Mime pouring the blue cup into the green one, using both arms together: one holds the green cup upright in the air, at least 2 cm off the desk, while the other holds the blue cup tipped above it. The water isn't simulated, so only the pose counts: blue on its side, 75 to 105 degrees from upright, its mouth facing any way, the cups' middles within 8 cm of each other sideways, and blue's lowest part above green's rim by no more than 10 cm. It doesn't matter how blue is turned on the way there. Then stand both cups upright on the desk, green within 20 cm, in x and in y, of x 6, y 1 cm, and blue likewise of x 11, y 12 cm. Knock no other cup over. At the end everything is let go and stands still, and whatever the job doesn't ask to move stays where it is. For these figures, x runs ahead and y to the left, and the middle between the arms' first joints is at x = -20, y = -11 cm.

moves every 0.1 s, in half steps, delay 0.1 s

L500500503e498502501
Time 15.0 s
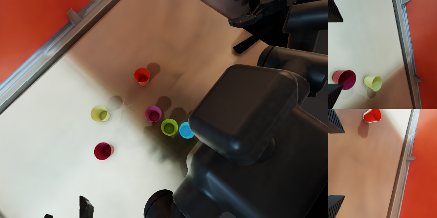C578 R560640381422559520525500597108e628653310 L424646208463560571588499548108e515646149

L500502513503504500500e495504504
L501502527506508501500e491510507
L503504539507512499500e484514512
L504504553510516500500e478518515
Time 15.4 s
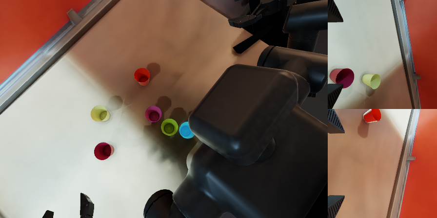C578 R560640381422559520525500597108e628653310 L424646213466558574590497543108e513648151

L506504565513520500500e475522520
L510504577516526500500e469526525
L513502587517528502500e464528529
L518500596517530502500e459528532
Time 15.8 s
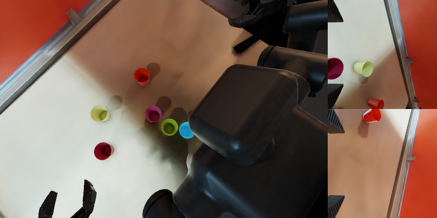C578 R560640381422559520525500597108e628653310 L426647227479550584596494527108e508652155

L524496604517534502500e455528536
L532492610518538503500e450526540
L540490614518542503500e448526544
L548488615517544505500e446524548
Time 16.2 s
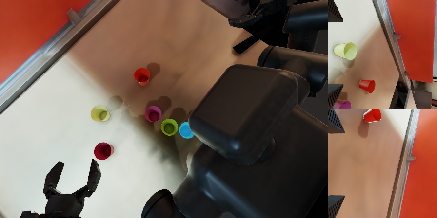C578 R560640381422559520525500597108e628653310 L431646246498541591600494504108e500657162

L557486616516546508500e446520551
L568484614517548509500e444516552
L577486610515550509500e444512555
L587488602512552511500e441508557
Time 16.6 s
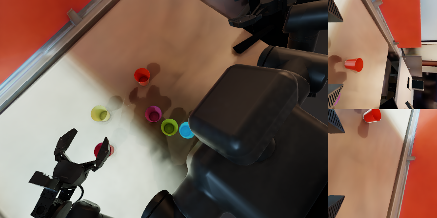C578 R560640381422559520525500597108e628653310 L444643269527531591596501472108e489661172

L593488594511552514500e441504557
L599494585510552515500e442498556
L601502573505554516500e442494556
L604508560502554519500e444490558
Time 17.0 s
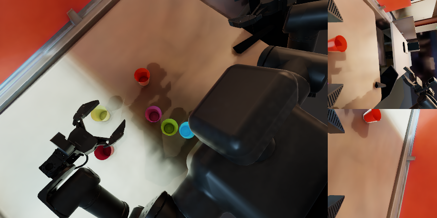C578 R560640381422559520525500597108e628653310 L463641287556529578578513439108e478661183

L603516549502552522500e447486555
L600524535501552520500e449482551
L594534522496552521500e450478550
L587542510496550524500e452474546
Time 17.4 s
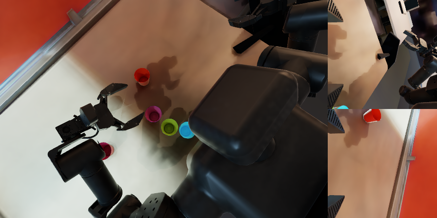C578 R560640381422559520525500597108e628653310 L484645295576537553548523415108e468658193

L576548499496548524500e457472542
L564556487492546525500e459470538
L553560480490542523500e462470536
L543562473490540523500e465468530
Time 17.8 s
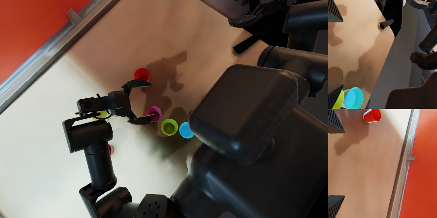C578 R560640381422559520525500597108e628653310 L498655294582552525514525404108e459653202

L529566466487538523500e467468529
L517564463487534523500e470468527
L507560461489532522500e473470521
L500556459488530520500e477472519
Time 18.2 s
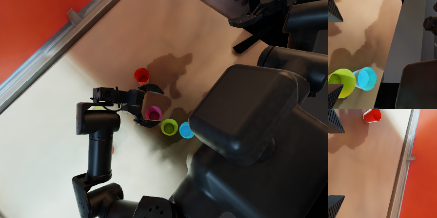C578 R560640381422559520525500597108e628653310 L504668287576565500485517403108e453647207

L493552462488526520500e478472517
L488546463488522517500e482474512
L485538466490518513500e485478510
L485532471492514512500e488482507
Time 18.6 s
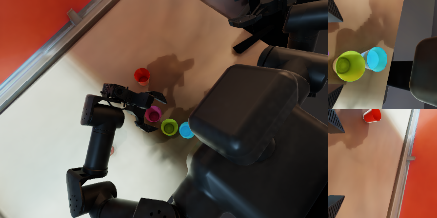C578 R560640381422559520525500597108e628653310 L503677279566573482466507406108e449642210

L487526477493512511500e489484506
L489518483496508508500e493488503
L491512489497504505500e496494501
L493506495e498498501
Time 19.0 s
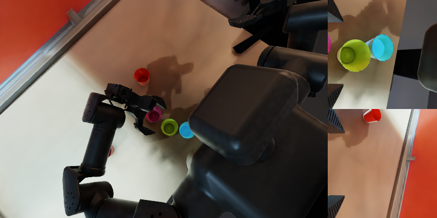C578 R560640381422559520525500597108e628653310 L501682275559576474459501409108e447639211

L497502500
hold
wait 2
L506508498500502500491
L512516493500502500491
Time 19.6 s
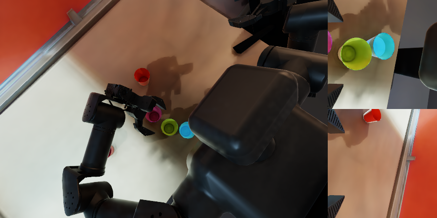C578 R560640381422559520525500597108e628653310 L500682274559576473459500409108e447639211

L518520491500500500493e489484496
L520520489e483476495
L511518488
L515518490
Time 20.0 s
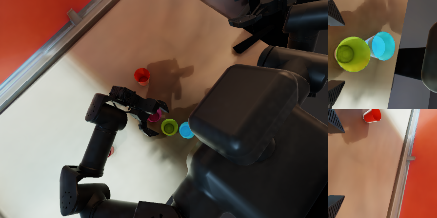C578 R560640381422559520525500597108e628653310 L503686273559577474459500409100e446637211

L518520491e490484500
L520520489e488478502
L511518488
L514518489
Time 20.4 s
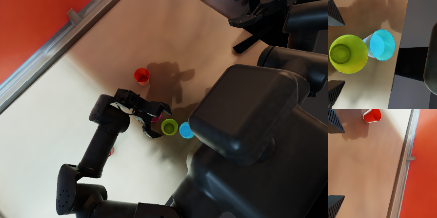C578 R560640381422559520525500597108e628653310 L507690272558577473459500409100e444634211

L517520489
L520520489e494490502
L520520489e493486503
L514518489
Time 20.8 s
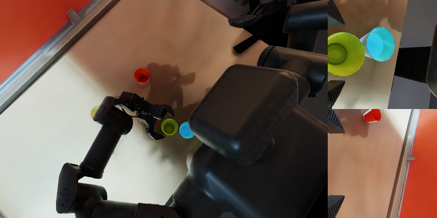C578 R560640381422559520525500597108e628653310 L510694270559577474459500409100e444634211

L513516490
L512512493
L507506497502500499460
L503502498502500499460
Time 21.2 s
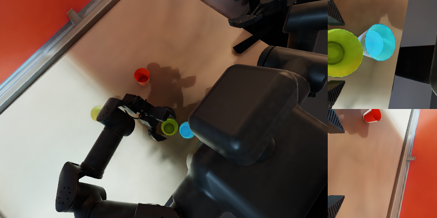C578 R560640381422559520525500597108e628653310 L512697269558577473458500409097e444634211

L502500499500500500465
L502500499500500500481
L502500499500500500484
L502502499500500500484
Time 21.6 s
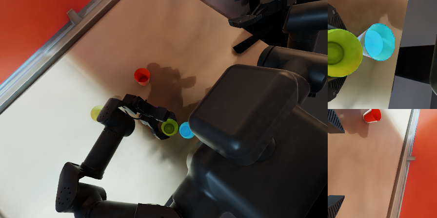C578 R560640381422559520525500597108e628653310 L512697269558577474458500409076e444634211

L502502499499500498484
L498484497
L495468494
L476452483e478460479
L459444471e474448464
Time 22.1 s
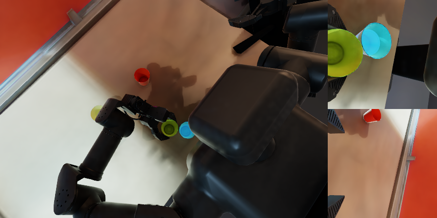C578 R560640381422559520525500597108e628653310 L512693267559576473458500409076e443632209

L444444462
L445446457
L466468476
L488488497
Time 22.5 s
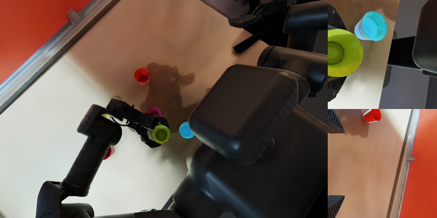C578 R560640381422559520525500597108e628653310 L501682259559576473459500409076e439624200

L501496502
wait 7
R497500500e500500503
R486502498502494499500e498500507
R469502497504488499500e496500514
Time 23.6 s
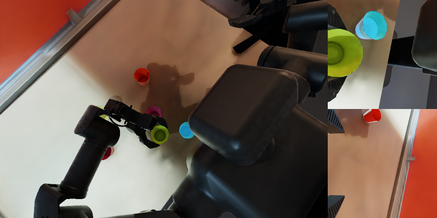C578 R559640381422560519524500597108e628653310 L501682259559576473459500409076e439623200

R452502495504480499500e495500522
R436504490507474499500e491500530
R422504486509470498500e489500534
R412506476510466500500e487498538
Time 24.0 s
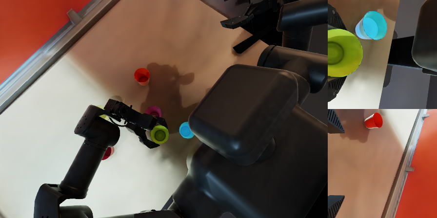C578 R549641380420560511509495599108e626652315 L501682259559576473458500409076e439623200

R403506468512460498500e485496542
R397508457512456498500e482494548
R389510445513452500500e482492551
R388512431512450503500e480490549
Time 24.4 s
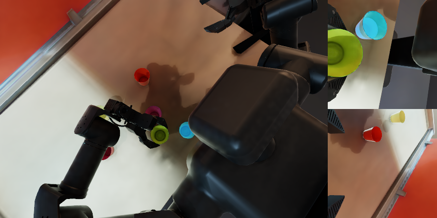C578 R527642371421560490477485596108e623651325 L501682259559576473458500409076e439623200

R393516417512448503500e480488552
R398520405512448503500e478484553
R407526393510446503500e478482553
R420532380507446502500e478478553
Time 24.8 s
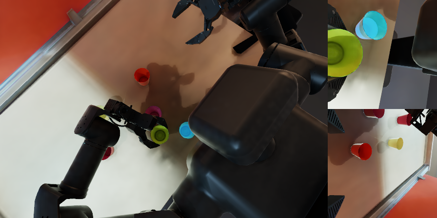C578 R506646352427560467444476579108e619648334 L501682259559576473458500409076e439623200

R435538373505446503500e480476552
R452542369502448503500e480472549
R472548369498450501500e482470548
R490552369497452500500e485468545
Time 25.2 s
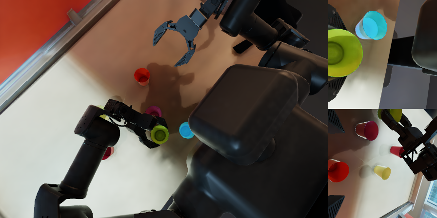C578 R496652329439559447423472557108e616644343 L501682259559576473458500409076e439623200

R507554374493456498500e487466541
R523554382489460496500e490466539
R538556393488466494500e493464533
R549554404485470494500e498462530
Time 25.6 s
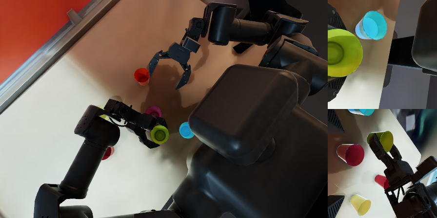C578 R498662304458555428409474533108e614637351 L501682259559576473458500409076e439623200

R561550416484474492500e500462528
R565546430484480490500e502462524
R566540442483486488500e505462522
R566536455483490488500e505464519
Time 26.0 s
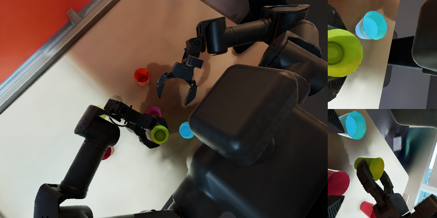C578 R510671288473547416404481520108e614630356 L501682259559576473458500409076e439623200

R567532465483492488500e507466515
R561526474483496488500e507468512
R555522482486500488500e509468511
R550518488488502489500e507470509
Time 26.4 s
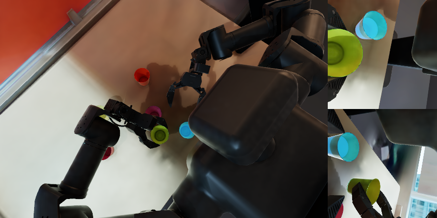C578 R522675281480538410402491518108e615623359 L501682259559576473458500409076e439623200

R543514493490502490500e508474507
R536512497491504492500e507480505
R527508499492504493500e505484503
R521506501495502494500e504488502
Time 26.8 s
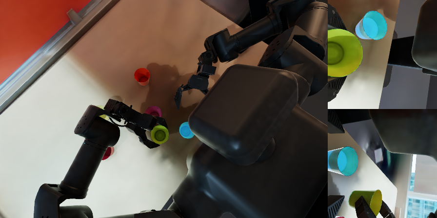C578 R531678279480532407402499520108e617619361 L501682259559576473458500409076e439623200

R511504501e501492502
R504502502e501496502
hold
hold
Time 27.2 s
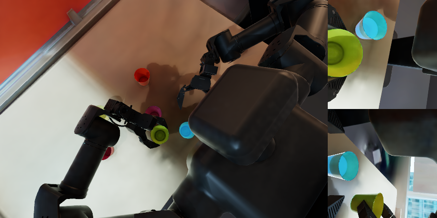C578 R533678279481531407402500520108e617618361 L501682259559576473458500409076e439623200

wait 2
R497508493
R495516484
R494518477
R496518475
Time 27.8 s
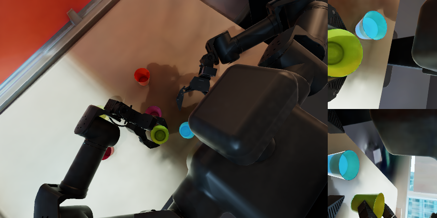C578 R532680277480532407402500521108e617619360 L501682259559576473458500409076e439623200

R494518477
R494518477497502500500
R494518477
R497520474
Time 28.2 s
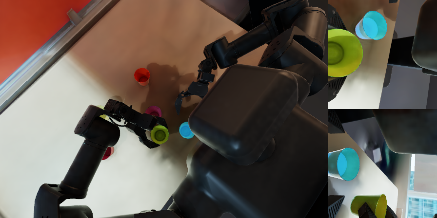C578 R530683273480531407402500521108e616624359 L501682259559576473458500409076e439623200

R496518475
R496518475
R494518477
R494520477
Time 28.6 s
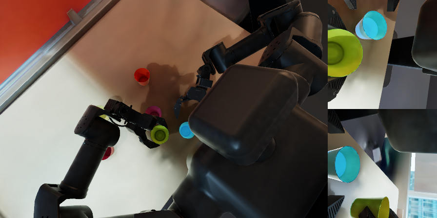C578 R529687268480531407402500522108e614629357 L501682259559576473458500409076e439623200

R494518477
R496518475
R496518475
R496520475
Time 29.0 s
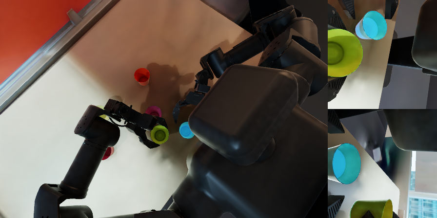C578 R528690264479531407402500522108e613633355 L501682259559576473458500409076e439623200

R497516480
R498512484
R498506491500500500460
R499504496500500500460
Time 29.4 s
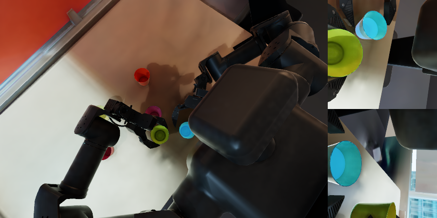C578 R527693261479531407402500522106e612636353 L501682259559576473458500409076e439623200

R500502497500500500460
R502502499500500500470
R502500499500500500486
R502500499500500500486
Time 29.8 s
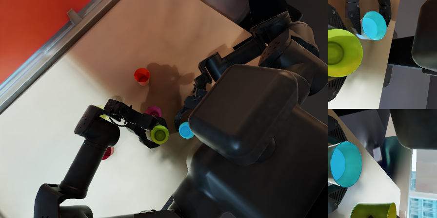C578 R527693261479531407402500522073e612636353 L501682259559576473458500409076e439623200

R502500499500500500486
R502480499
R500458500
R493434503
R486424508
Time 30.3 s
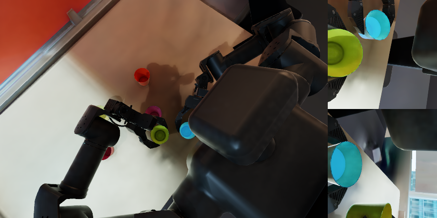C578 R527687261480531407402501522073e613632355 L501682259559576473458500409076e439623200

R485418510
R486418511
R486422511
R486428511
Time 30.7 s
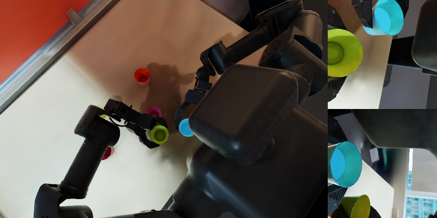C578 R525674262480531407402501522073e614626359 L501682259559576473458500409076e439623200

R489456506
R494482502
R500496500
R500494500
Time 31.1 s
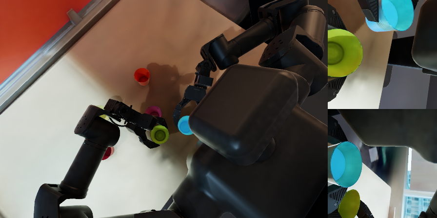C578 R524667264479531407402500522073e614623361 L501682259559576473458500409076e439623200

R500494500
R499496498
hold
hold
